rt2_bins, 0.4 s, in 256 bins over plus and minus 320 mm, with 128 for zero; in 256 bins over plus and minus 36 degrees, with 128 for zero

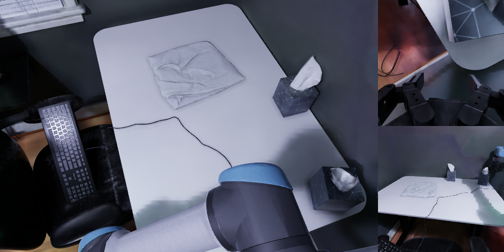R 336 -742 108, 2 2 -100, 98 -19 2, 69. Camera 74 -173 961, 52 3 -85, 6 -100 0

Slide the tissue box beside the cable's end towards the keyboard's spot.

0 132 131 122 139 102 135 105
